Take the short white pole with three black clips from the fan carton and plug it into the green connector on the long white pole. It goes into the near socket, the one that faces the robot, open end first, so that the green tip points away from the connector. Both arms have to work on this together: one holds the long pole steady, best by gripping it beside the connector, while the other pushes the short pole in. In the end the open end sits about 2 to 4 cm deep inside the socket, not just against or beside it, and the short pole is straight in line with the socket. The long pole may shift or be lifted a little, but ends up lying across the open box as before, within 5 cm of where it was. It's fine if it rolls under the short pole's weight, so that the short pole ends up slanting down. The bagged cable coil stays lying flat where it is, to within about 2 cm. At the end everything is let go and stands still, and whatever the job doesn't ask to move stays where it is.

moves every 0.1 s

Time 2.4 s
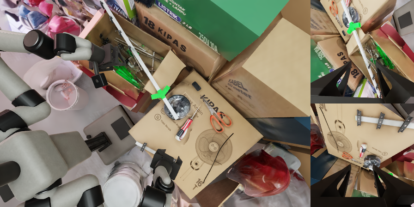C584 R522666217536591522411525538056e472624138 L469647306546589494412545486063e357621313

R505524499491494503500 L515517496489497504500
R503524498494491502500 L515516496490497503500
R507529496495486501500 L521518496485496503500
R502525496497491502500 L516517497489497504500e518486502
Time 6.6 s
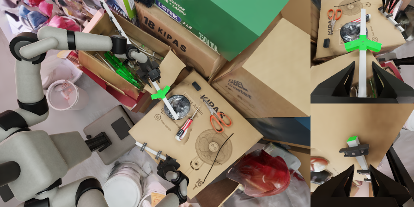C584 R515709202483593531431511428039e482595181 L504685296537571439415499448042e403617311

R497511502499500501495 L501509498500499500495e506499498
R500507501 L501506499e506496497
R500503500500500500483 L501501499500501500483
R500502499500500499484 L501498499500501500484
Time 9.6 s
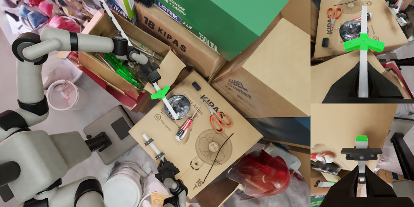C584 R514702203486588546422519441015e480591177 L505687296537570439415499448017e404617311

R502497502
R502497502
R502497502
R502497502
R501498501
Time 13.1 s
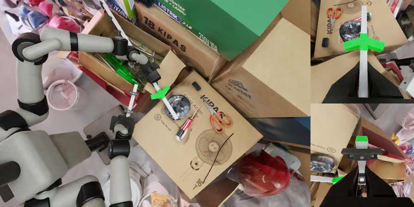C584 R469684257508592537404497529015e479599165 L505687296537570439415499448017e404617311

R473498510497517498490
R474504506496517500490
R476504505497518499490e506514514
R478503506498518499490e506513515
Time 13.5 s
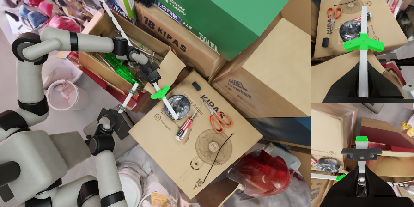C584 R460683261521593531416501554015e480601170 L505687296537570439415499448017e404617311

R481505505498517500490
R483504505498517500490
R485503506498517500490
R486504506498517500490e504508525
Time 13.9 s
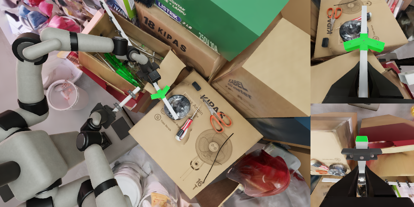C584 R454684264529593523433502574015e481602179 L505687296537570439415499448017e404617311

R489503508499518500490e503510525
R489505507499518502490
R491504508500517502490
R492503509500517502490
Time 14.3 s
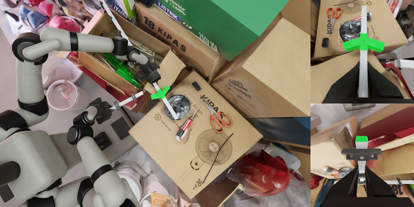C584 R452685267533593514456502590015e482606189 L505687296537570439415499448017e404617311

R493503509500517502490
R494504509501517502490e508543517
R497503508501512502490e512557505
R499507505500509504490
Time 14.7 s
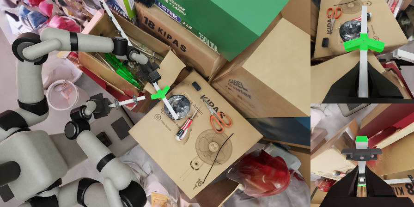C584 R451685270534594509475500597015e484618195 L505687296537570439415499448017e404617311

R501503504500504502490
R504499505
R505500504
R506501503
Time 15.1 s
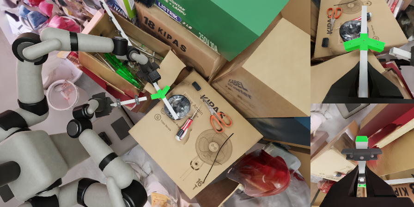C584 R453686271533594507479500598015e485619195 L505687296537570439415499448017e404617311

R505500502
R505499503e497482503
R506499503e496477504
R504497504
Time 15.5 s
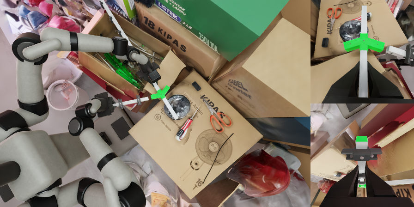C584 R455686271532594506480501598015e484615195 L505687296537570439415499448017e404617311

R500499503
hold
hold
hold
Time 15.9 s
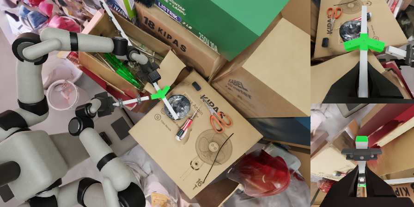C584 R455686272533594507479500598015e484614195 L505687296537570439415499448017e404617311

hold
hold
hold
R502499500
R504499500
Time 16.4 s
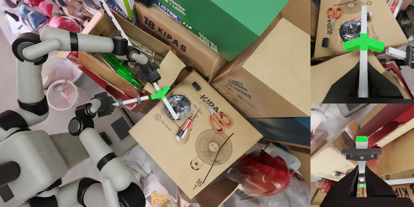C584 R455686272533594507478500598015e484614195 L505687296537570439415499448017e404617311

R506499500499500500490e496483501
R507499500e495478502
R506496501
R502497501
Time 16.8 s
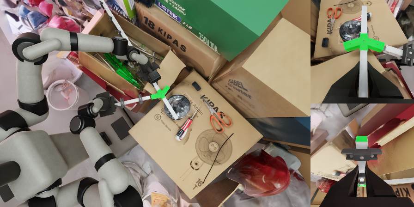C584 R457686272533594507478501598015e483608195 L505687296537570439415499448017e404617311

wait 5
R501500500
R502500500e496489502
R503500500e496488502
R503498502
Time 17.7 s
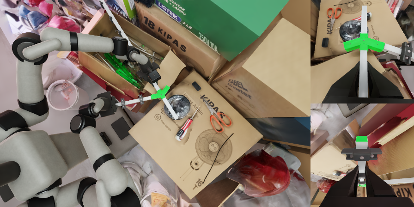C584 R458686271533594506479501598015e482606195 L505687296537570439415499448017e404617311

R502500501
R502501501
R502500501
R503499502
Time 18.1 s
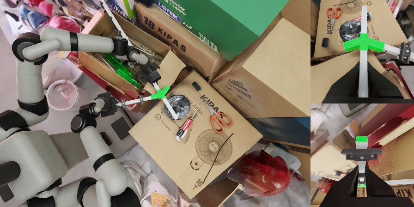C584 R458686271532594505478502598015e482606195 L505687296537570439415499448017e404617311

R503499502
R504499503e498494501
R504499503e498494501
R505498503
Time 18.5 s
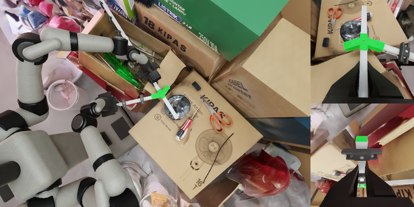C584 R459686271532595506478502598015e481604195 L505687296537570440415500447017e404617311

R504499502
R503499502
R503499502
R503499502
R503499502
R503499502
R500500500
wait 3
R498500500
R495500499
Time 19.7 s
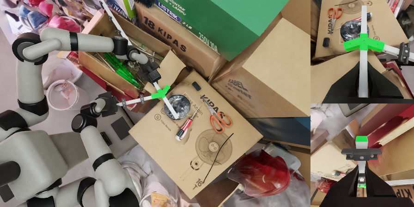C584 R459687272533594506478501598015e481604196 L505687296537570440415500447017e404617311

R493500499
R491499498501499499490
R491499498
R495501498
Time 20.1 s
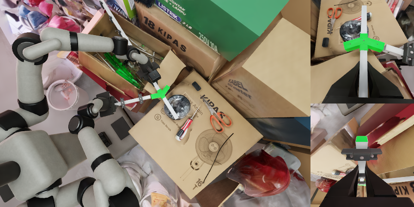C584 R457685272534594508478499598015e481605196 L505687296537570439415499447017e404617311

R499502499
R501501499
R502501499
R501502499
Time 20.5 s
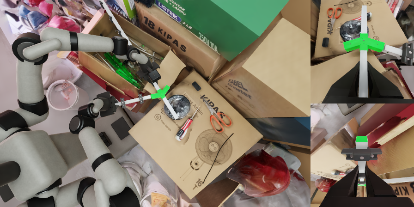C584 R458686272534594508478500597015e481605196 L505687296537570439415499447017e404617311

hold
hold
hold
hold
hold
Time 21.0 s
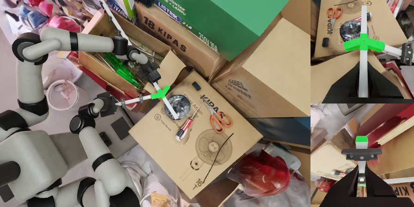C584 R458686272534594508477500597015e481605196 L505687296537570439415499447017e404617311

R500499499499501501490
R501499499
R501500500
R501501500
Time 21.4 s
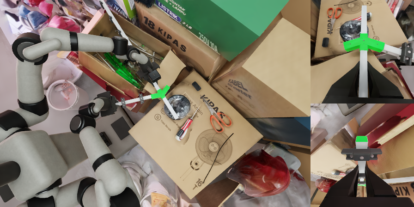C584 R458686272534594508478500598015e481605195 L505687296537570439415499447017e404617311

R502501500
R503501499e498495501
R504501500e498494501
R503500501
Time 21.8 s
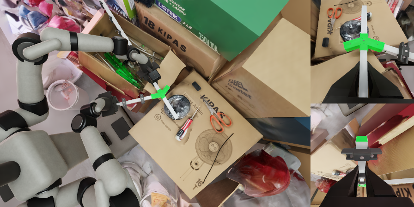C584 R459686272533594507478501598015e481604196 L505687296537570439415499447017e404617311

R502500500
hold
hold
hold
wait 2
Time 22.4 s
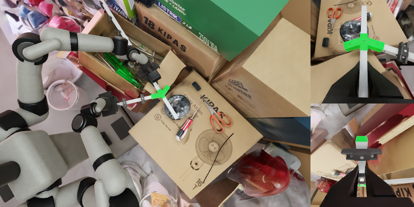C584 R460686272533594507478501598014e481604195 L505687296537570439415499447017e404617311

hold
R502500500
R503501500499499499490
R505501501
R507501501
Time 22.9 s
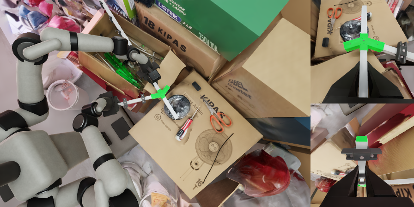C584 R460686272534594506477502597014e481604195 L505687296537570439415499447017e404617311

R507500502
R508499502
R507499502
R507499502
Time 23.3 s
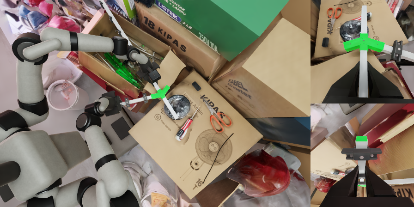C584 R463687272533594506477502597014e481604194 L505687296537570439415499447017e404617311

R507499503
R506499503
R506499502
R507499502
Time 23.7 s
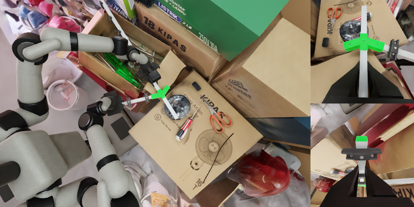C584 R465687273533594506477502597014e482604194 L505687296537570439415499447017e404617311

R505499502
R503499502
R502499501
R502499501
R502499501
R502499501
R502499502
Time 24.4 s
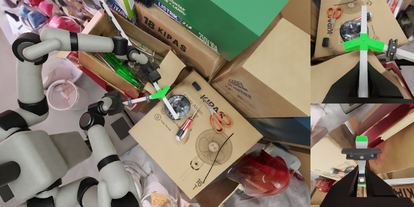C584 R466687273533594506477502597014e482604194 L505687296537570439415499447017e404617311

R502499502
hold
hold
hold
R499500500501500500514
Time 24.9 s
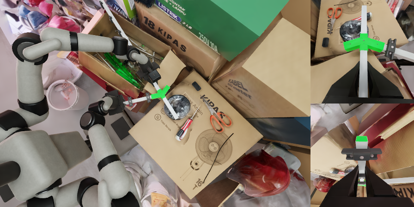C584 R467687273533594506477502597014e482604194 L505687296537570439415499447017e404617311

R499500500500500500513
R499500499500500500512
R498501499
R499501499
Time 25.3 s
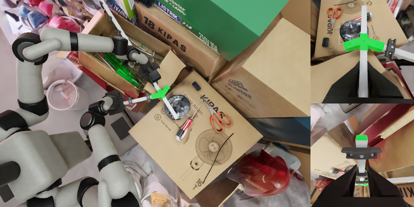C584 R467686274534594506477501597026e482604194 L505687296537570439415499447017e404617311

hold
hold
R499499499500500500514 L500500500500500500514
R498498499500500500514
R495490499500500500513 L500500500500500500513
